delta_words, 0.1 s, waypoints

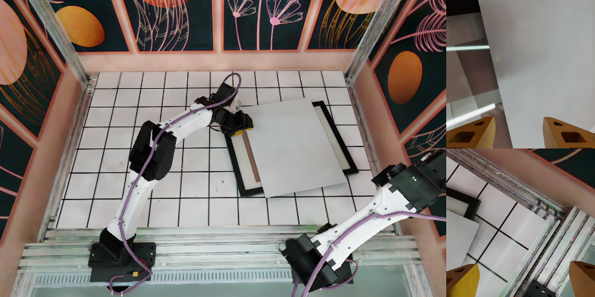R 458 703 275, 42 86 30, 58 0 -81, 67. L 87 893 596, 63 76 13, 77 -64 3, 33. Camera 948, 0 87 50, 100 0 0

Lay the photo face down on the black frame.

R right 0 tipaway 0 open 1 L left 43 up 59 near 19 tipaway 4 cw 5 tipleft 10 open 1
